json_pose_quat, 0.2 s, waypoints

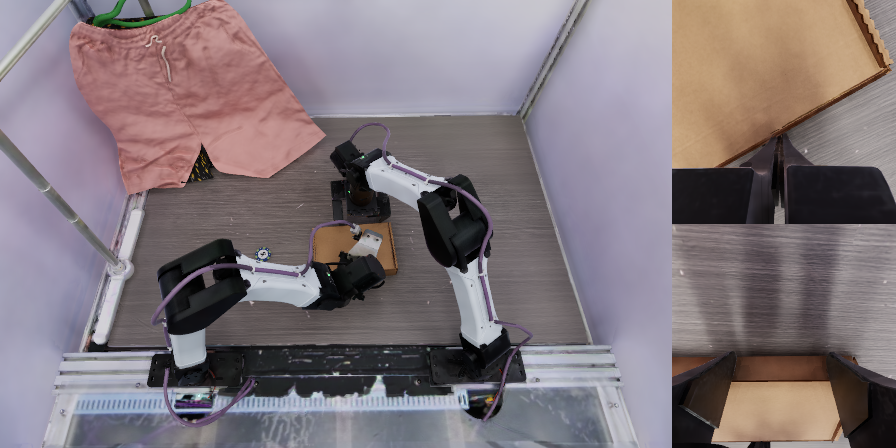R 366 -66 24, 24 1 -97, 7 -100 1, 85. L 207 -51 19, 63 -30 -72, -44 -90 -1, 0. Camera -170 -9 944, 50 0 -87, -1 -100 -1
{"right": {"position": [0.366, -0.066, 0.024], "rotation": [0.002, -0.992, -0.036, -0.121], "gripper": 0.085}, "left": {"position": [0.207, -0.051, 0.019], "rotation": [0.079, 0.902, -0.210, 0.368], "gripper": 0.000}}

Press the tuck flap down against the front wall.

{"right": {"rotation": [0.002, -0.992, -0.035, -0.121]}, "left": {"position": [0.208, -0.050, 0.022], "rotation": [0.075, 0.901, -0.206, 0.374]}}
